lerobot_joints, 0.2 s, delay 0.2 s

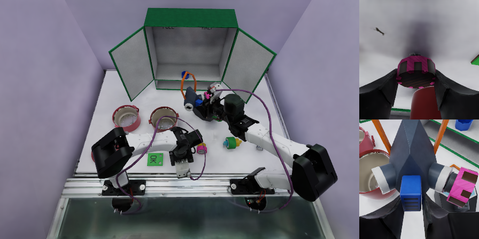R joints 30 75 44 16 -12 2, 340 -60 191, 70 66 -28, 66 -75 -10, 24. L joints -64 99 62 -50 -2 106, 173 39 35, 4 -3 -100, -18 98 -4, 52. Camera -107 37 850, 49 0 -87, -1 -100 0
{"right_j1.pos": 30.4, "right_j2.pos": 75.2, "right_j3.pos": 44.2, "right_j4.pos": 15.6, "right_j5.pos": -11.8, "right_j6.pos": 2.4, "right_grip.pos": 29, "left_j1.pos": -64.2, "left_j2.pos": 98.6, "left_j3.pos": 61.9, "left_j4.pos": -50.2, "left_j5.pos": -2.0, "left_j6.pos": 105.8, "left_grip.pos": 63}

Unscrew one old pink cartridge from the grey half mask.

{"right_j1.pos": 30.4, "right_j2.pos": 75.2, "right_j3.pos": 44.2, "right_j4.pos": 15.6, "right_j5.pos": -11.8, "right_j6.pos": 2.4, "right_grip.pos": 0, "left_j1.pos": -64.2, "left_j2.pos": 98.7, "left_j3.pos": 62.0, "left_j4.pos": -52.2, "left_j5.pos": -1.3, "left_j6.pos": 106.2, "left_grip.pos": 14}
